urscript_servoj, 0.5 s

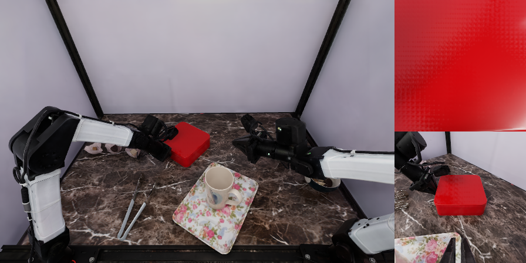R joints 38 75 36 19 -15 -5, 305 -132 192, 60 73 -33, 77 -63 0, 8. L joints -33 112 68 -12 3 5, 391 135 38, 43 -35 -83, -63 -78 0, 11. Camera -171 -3 652, 76 1 -65, 0 -100 -1
servoj([0.6716, 1.3010, 0.6305, 0.3241, -0.2541, -0.0926]) # right
rq_move(234) # right
servoj([-0.5753, 1.9581, 1.1896, -0.2112, 0.0500, 0.0879]) # left
rq_move(224) # left

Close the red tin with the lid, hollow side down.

rq_move(233) # right
servoj([-0.5895, 2.0520, 1.3490, -0.2569, 0.0522, 0.0848]) # left
rq_move(226) # left
